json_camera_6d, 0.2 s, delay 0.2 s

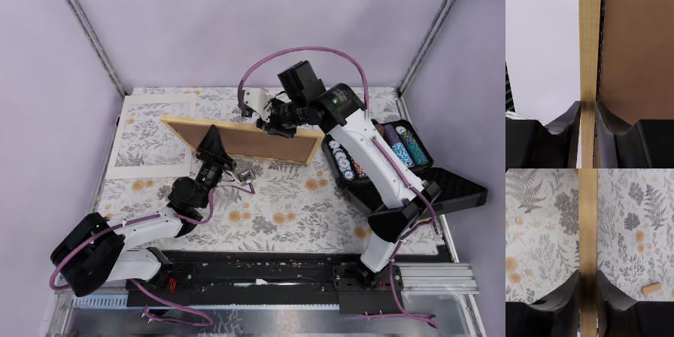R 45 -103 791, -59 8 80, 13 -97 19, 16. L -97 -98 807, 41 -90 14, 9 19 98, 15. Camera 954, -2 -50 -86
{"right": {"position": [0.045, -0.103, 0.791], "rotation": [-0.794, -0.215, -0.569, 0.129, -0.974, 0.187], "gripper": 0.016}, "left": {"position": [-0.097, -0.098, 0.807], "rotation": [0.906, 0.392, -0.159, 0.087, 0.194, 0.977], "gripper": 0.015}}

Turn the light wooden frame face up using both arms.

{"right": {"position": [0.046, -0.103, 0.794], "rotation": [-0.801, -0.210, -0.561, 0.125, -0.974, 0.188], "gripper": 0.000}, "left": {"position": [-0.096, -0.099, 0.806], "rotation": [0.905, 0.393, -0.161, 0.090, 0.194, 0.977], "gripper": 0.036}}
